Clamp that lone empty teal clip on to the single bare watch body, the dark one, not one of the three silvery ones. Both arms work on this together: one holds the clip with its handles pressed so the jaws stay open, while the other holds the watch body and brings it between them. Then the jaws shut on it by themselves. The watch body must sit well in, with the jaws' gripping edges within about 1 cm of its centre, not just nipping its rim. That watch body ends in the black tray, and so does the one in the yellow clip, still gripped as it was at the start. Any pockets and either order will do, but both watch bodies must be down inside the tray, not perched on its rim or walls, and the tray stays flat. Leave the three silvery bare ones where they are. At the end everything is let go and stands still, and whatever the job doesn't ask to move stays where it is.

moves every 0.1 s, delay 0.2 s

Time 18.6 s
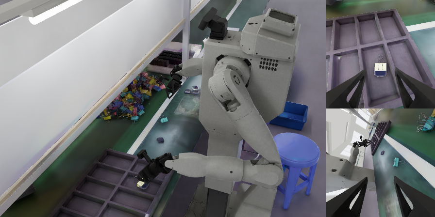C534 R511797719479531407460584537064e624749753 L475808559445574538557500582069e613775532

L491501523503502502500e491506503
L489501532504503502500e487508503
L485499536505503503500e484510504
L483497542506504504500e481511504
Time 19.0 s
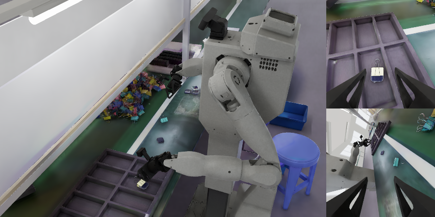C534 R511797719479531407460584537064e624749753 L473809565444572541558499582069e611777533

L482497547506505504500e479512504
L483496553506505504500e476512504
L483494557506506504500e474512505
L485492560507506504500e473512505
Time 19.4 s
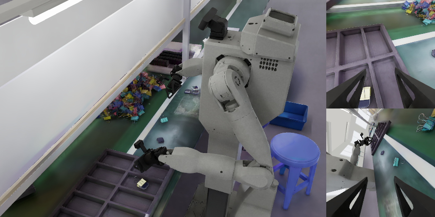C534 R511797719479531407460584537064e624749753 L467808583443566550562495578069e604781535

L486491562507506504500e471512506
L489490566506507504500e470512506
L492489567506507504500e468511506
L495487568506507505500e467510505
